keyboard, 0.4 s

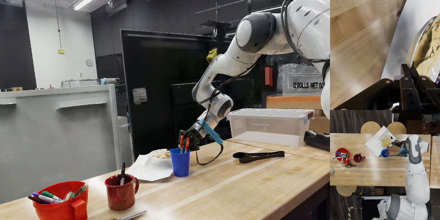R 42 301 971, -74 64 -21, -62 -77 -17, 4. Camera 350, -1 11 99, 100 7 0

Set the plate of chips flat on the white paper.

> d1 f7 x4
